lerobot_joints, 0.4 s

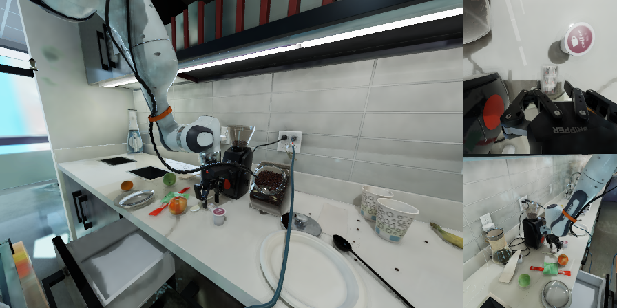R joints 1 26 -7 -128 -2 152 -80, 528 -72 23, -4 -7 -100, -97 25 2, 59. Camera 91 -410 355, 85 48 -21, 50 -86 4
{"j1.pos": 0.5, "j2.pos": 25.9, "j3.pos": -6.8, "j4.pos": -128.2, "j5.pos": -1.7, "j6.pos": 152.1, "j7.pos": -80.2, "grip.pos": 66}

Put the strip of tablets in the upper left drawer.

{"j1.pos": 1.0, "j2.pos": 27.6, "j3.pos": -6.9, "j4.pos": -128.2, "j5.pos": -1.6, "j6.pos": 155.1, "j7.pos": -78.9, "grip.pos": 66}
